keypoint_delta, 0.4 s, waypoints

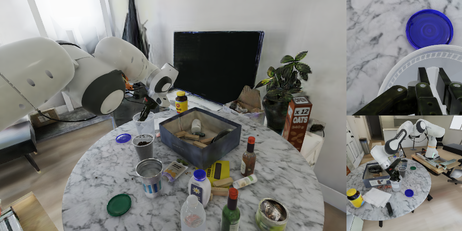R -219 465 849, -59 81 -4, -4 2 100, 15. Camera 574, -3 46 89, 100 7 0

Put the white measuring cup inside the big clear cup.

R505501505499501507499500498
